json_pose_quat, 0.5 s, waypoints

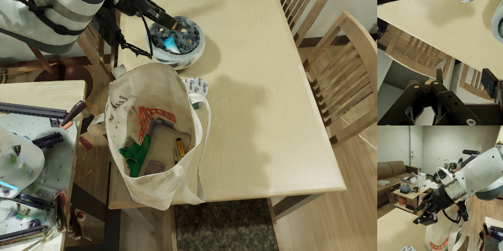R 468 260 371, 67 17 -72, -48 84 -25, 55. Camera 479 -295 852, 2 47 -88, 100 -6 -1
{"arm": {"position": [0.468, 0.260, 0.371], "rotation": [0.370, -0.280, 0.885, -0.023], "gripper": 0.055}}

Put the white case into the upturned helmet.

{"arm": {"position": [0.437, 0.137, 0.417], "rotation": [0.417, -0.553, 0.710, -0.126]}}
